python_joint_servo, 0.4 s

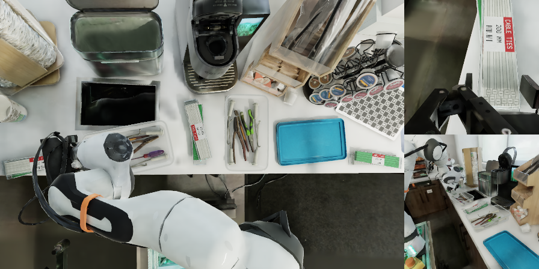R joints 0 33 48 -121 32 162 89, 415 515 49, -12 61 -78, 99 16 -2, 62. Camera 447 205 891, 6 -16 -98, -2 -99 16
arm.servo_j([-0.003, 0.568, 0.833, -2.116, 0.565, 2.833, 1.556])
arm.gripper.move(0.062)

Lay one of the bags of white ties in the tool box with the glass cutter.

arm.servo_j([-0.002, 0.607, 0.842, -2.101, 0.570, 2.869, 1.524])
arm.gripper.move(0.058)
